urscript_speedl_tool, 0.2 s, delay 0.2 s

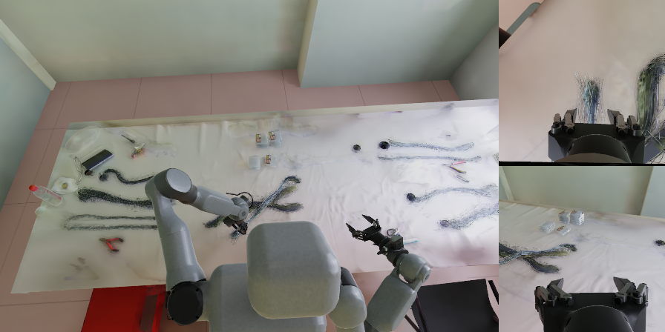R 449 1177 354, -37 56 74, 90 1 44, 89. L -90 1342 365, -6 100 -5, -73 0 69, 59. Camera 1393, -2 88 48, 100 2 0

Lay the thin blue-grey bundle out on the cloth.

speedl(in_tool([0.000, 0.000, 0.000, 0.00, 0.00, 0.00]), a=5) # right
rq_move(0) # right
speedl(in_tool([-0.005, -0.001, 0.022, 0.00, 0.00, 0.05]), a=5) # left
rq_move(91) # left
